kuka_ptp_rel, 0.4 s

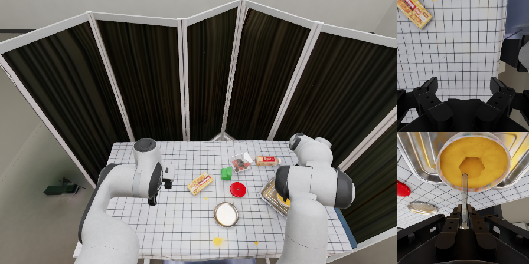R joints 2 38 -34 -100 26 84 -48, 436 -411 121, -54 48 -69, -65 -76 -2, 8. L joints 0 -40 -1 -154 1 114 44, 329 250 303, -1 3 -100, -100 1 1, 85. Camera -63 78 1123, 68 0 -74, 2 -100 2

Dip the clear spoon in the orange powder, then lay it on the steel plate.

R: PTP_REL {A1 7.59, A2 -10.71, A3 0.19, A4 -12.26, A5 -2.52, A6 10.62, A7 2.51}
R: GRIP(0.0)
